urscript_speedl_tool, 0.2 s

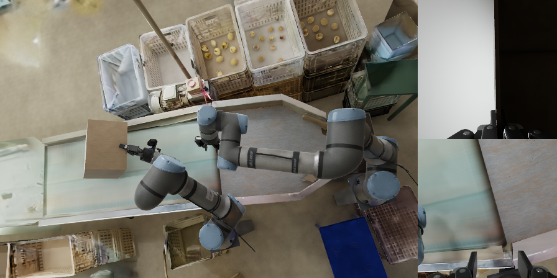R -349 1311 288, -19 96 -23, 97 15 -17, 48. L -850 1351 341, -74 -63 26, -65 76 -3, 5. Camera 1607, -26 94 24, 96 27 0

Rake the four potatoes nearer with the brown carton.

speedl(in_tool([0.000, 0.000, 0.000, 0.00, 0.00, 0.00]), a=5) # right
rq_move(114) # right
speedl(in_tool([0.033, -0.123, -0.123, 0.00, 0.00, 0.00]), a=5) # left
rq_move(255) # left
